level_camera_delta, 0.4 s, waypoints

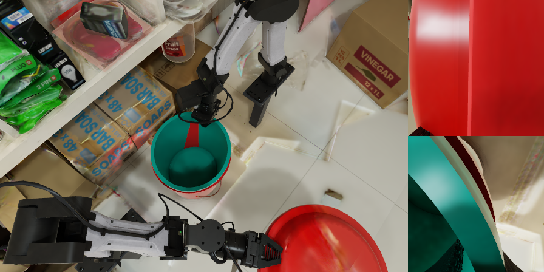R 5 889 458, -5 99 -12, 45 12 89, 23. L 166 649 13, 98 11 -19, -11 99 2, 42. Camera 1163, 0 91 41, 100 0 0

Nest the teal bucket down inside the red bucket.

R504487506503500498529 L474515541498467502495
